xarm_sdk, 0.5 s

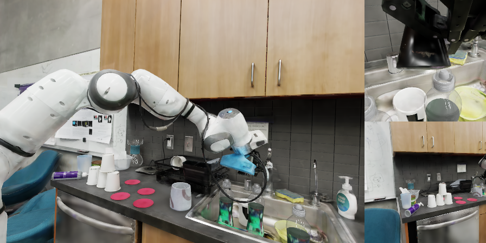R 679 -542 286, 62 -26 -74, -43 -90 -4, 0. Camera -163 -563 499, 91 41 0, 41 -91 4
arm.set_servo_cartesian([679.2, -541.8, 286.4, -176.9, -42.4, -27.5])
arm.set_gripper_position(0)

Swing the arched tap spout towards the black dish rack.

arm.set_servo_cartesian([696.8, -468.3, 284.4, -177.6, -35.2, -30.5])
arm.set_gripper_position(1)
